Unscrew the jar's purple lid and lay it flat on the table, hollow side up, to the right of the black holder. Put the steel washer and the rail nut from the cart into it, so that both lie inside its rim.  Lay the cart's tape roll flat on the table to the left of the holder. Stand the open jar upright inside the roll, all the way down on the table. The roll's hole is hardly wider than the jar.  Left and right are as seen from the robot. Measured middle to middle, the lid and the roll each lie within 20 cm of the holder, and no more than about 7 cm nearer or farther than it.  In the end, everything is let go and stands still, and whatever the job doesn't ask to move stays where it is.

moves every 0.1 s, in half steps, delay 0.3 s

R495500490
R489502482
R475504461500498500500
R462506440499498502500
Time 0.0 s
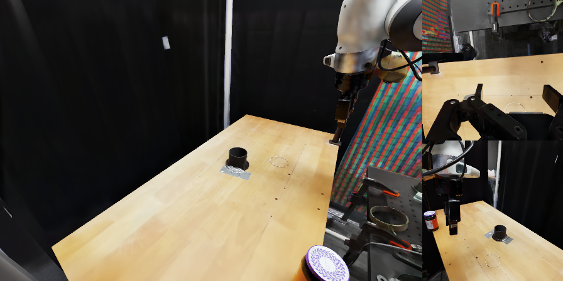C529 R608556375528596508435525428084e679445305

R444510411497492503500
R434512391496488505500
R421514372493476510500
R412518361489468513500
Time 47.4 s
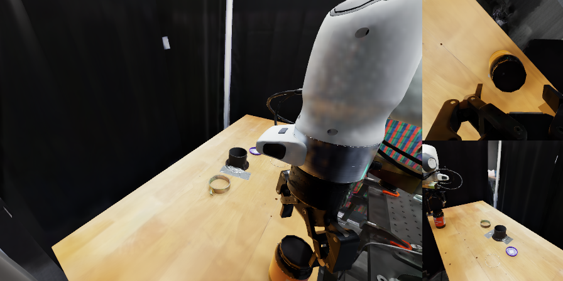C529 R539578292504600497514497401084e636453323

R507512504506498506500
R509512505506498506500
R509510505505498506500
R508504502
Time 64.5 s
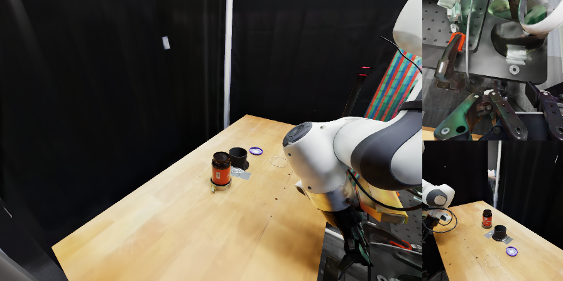C529 R592610301554579471451502413041e628461335

R493492477496506501500
R493492477496504501500
R494492479
R496494486
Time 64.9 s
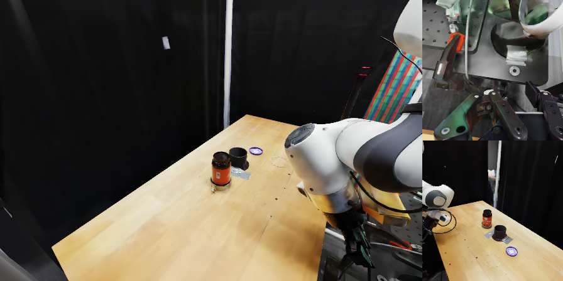C529 R592610301554579471451501413041e628461335

R495496494
hold
hold
hold
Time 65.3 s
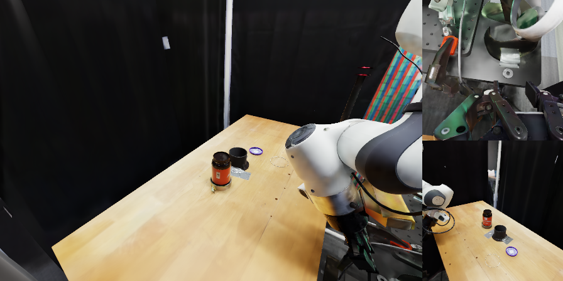C529 R592609298553579469449500414041e628461335

hold
hold
hold
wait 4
R509502499
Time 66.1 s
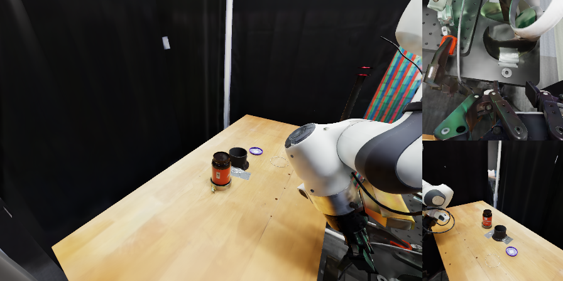C529 R591609298553579469449500414041e628461334

R516506495
R529514486501500498493
R540524479501500498493
R544532474500500500495
R544536472
R538536474
R533536477
R526534479
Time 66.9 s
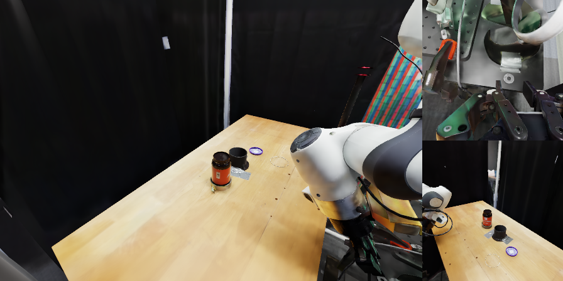C529 R595611296553579469449500414034e627461334

R521532481
R517528486
R514524490
R511518493
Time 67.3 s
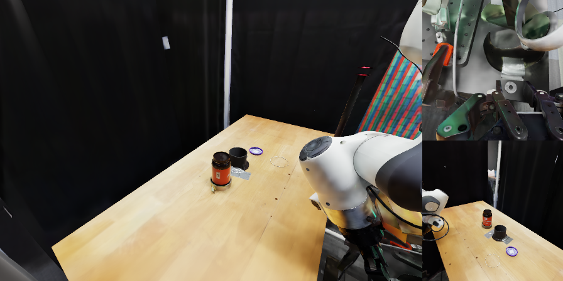C529 R599615294553579469450500414034e626462334

R508516494
R506512494
R506512494
R506516495
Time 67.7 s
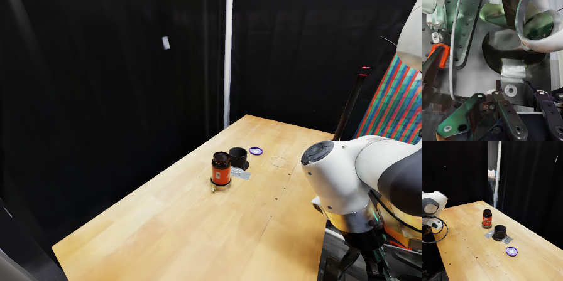C529 R600617293553579468449499414034e625463335

R506518495
R505518497
R504518501
R501516503
R501516504
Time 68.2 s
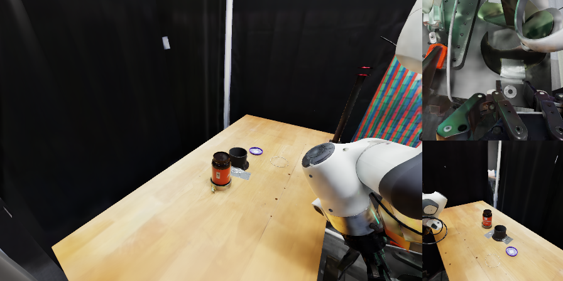C529 R601618292553579468449499414034e624464335

R499512504
R499512504
R499512504
R499512504
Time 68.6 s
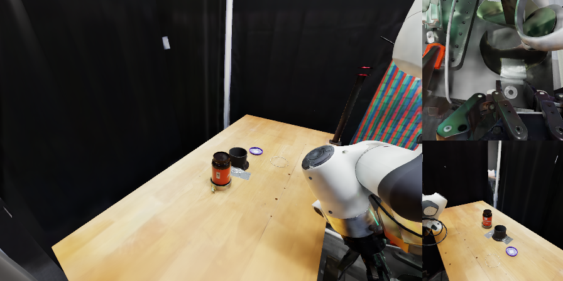C529 R601619292553578467448499414034e623465335

R499512504
R499512504
R499512504
R499512504
R499508504
R499502504
R499502504500498500466
R499502504500498500466
R499502504500498500469
R499504502500498500478
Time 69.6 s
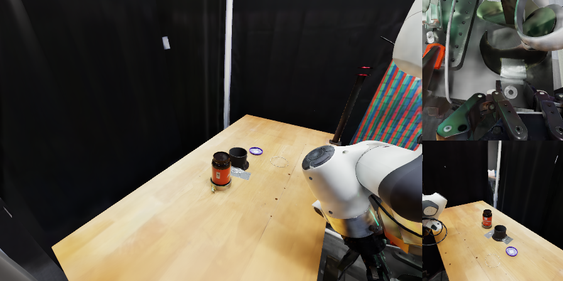C529 R601619292553578468448500414033e623465335

R499504502500498500481
R499504502500498500481
R499504502500498500481
R499504502
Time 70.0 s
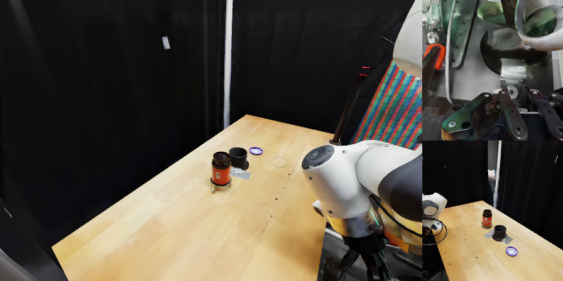C529 R601619292553578468448500414019e624465335

R499504502
R499504502
R499504502
R499504502
R499504502
R499504502
R499504502
R499504502
R499504502
R499504502
R499504502
R494496505
R491490508
R482474517
R473460527
R462444549
R459430569
R452424598
R450422618
R449428643501494498490
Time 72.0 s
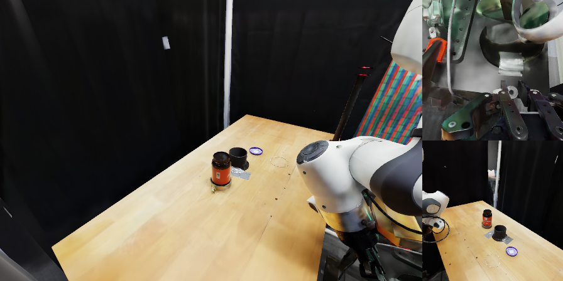C529 R596617295552579468448499415019e625464336

R448432658500492500490
R450440667501490503490
R450444671501486504490
R452450672502484507490
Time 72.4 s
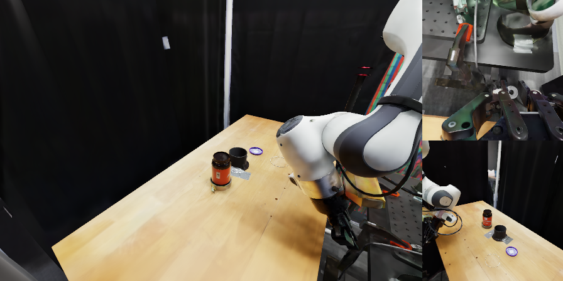C529 R588609312551580469448500415019e629462338

R450452671501482509490
R451458669501482509490
R451464669501482509490
R450472671500482508490
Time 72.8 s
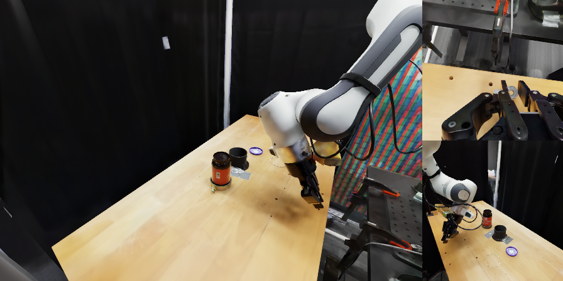C529 R580604338549583474452500412019e631462343

R450476671500482506490
R450480673498484506490
R450482673498484506490
R449486668498486506490
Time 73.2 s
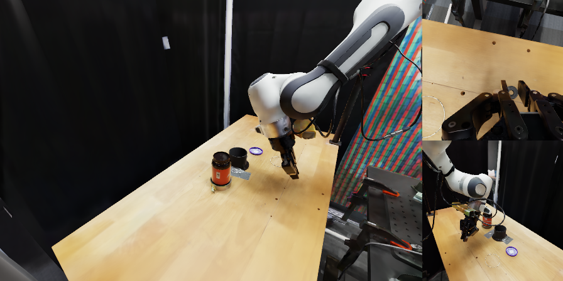C529 R572599365544588481459501409019e631464348

R451490663497488503490
R453496651496492501490
R456500641494494498490
R458512625492496498490
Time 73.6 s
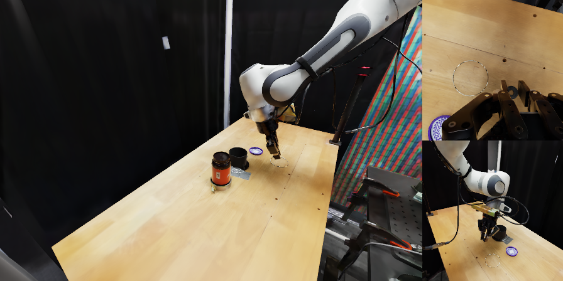C529 R565597391540591487465502406019e629471355

R460520613492496498490
R468534588493498496490
R474546569493498496490
R482548545493498496490
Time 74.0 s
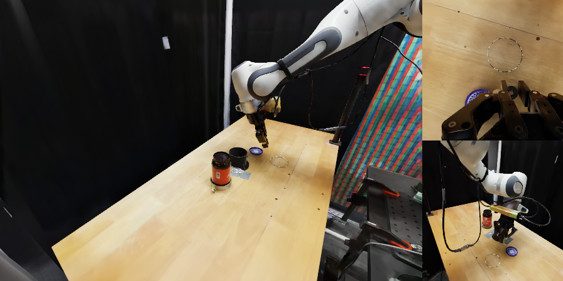C529 R560598411539591489467502405019e625481362

R487546527495498496490
R491532514495498496490
R494520506
R494504505
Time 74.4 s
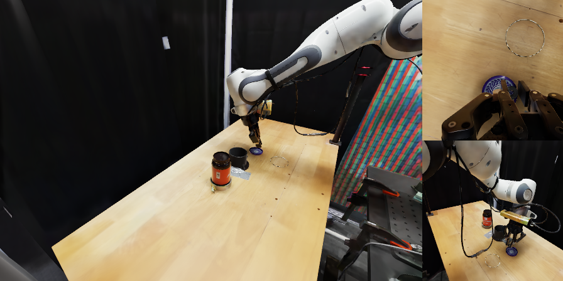C529 R557606421539591487467501406019e621493368

R497492503
R499486504
R501484503
R503484503
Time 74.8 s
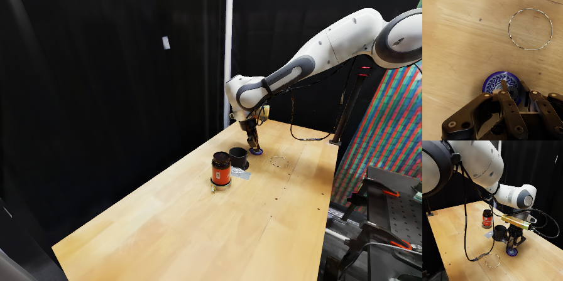C529 R556612422539591487467501406019e619499369

R504486501
R504488501
R502492501
hold
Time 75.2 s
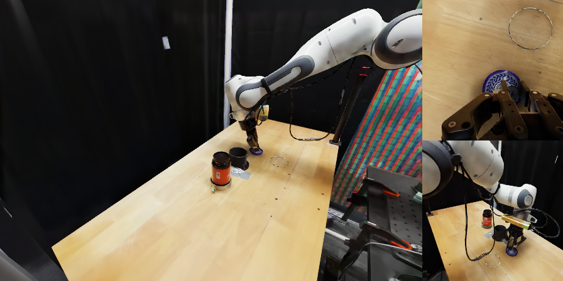C529 R555611422540591487467501406019e619499369

hold
hold
hold
hold
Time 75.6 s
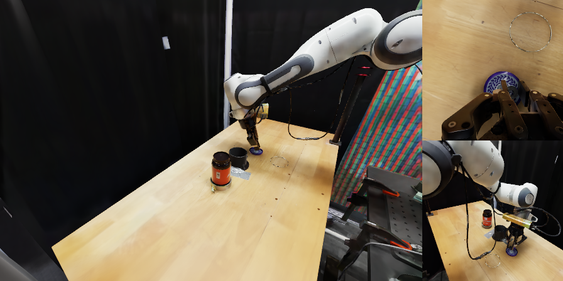C529 R556610423541590486468500405019e618500369

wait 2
R498506499
R498512499
R498516499
R497518501
R496514501
R495510503
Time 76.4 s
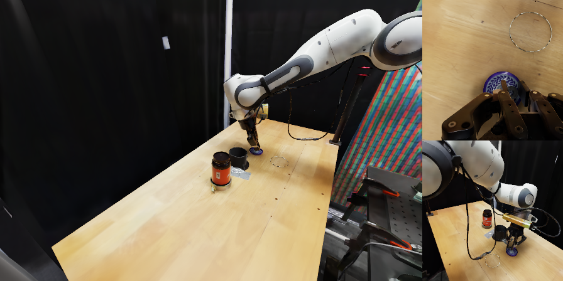C529 R556611422541590486468500405019e618500369

R495504503501500503514
R495502503501500503509
R495502503501500503509
R497502503
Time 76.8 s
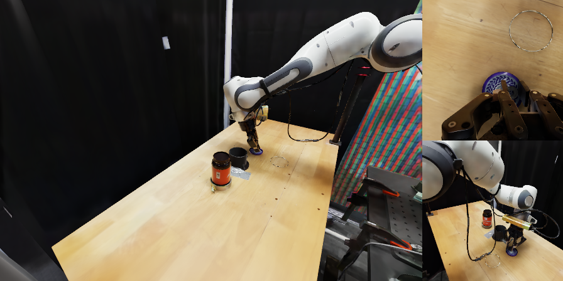C529 R556612422541590485468499405019e618501369

R497490503
R497480501
R502456492
R510432482
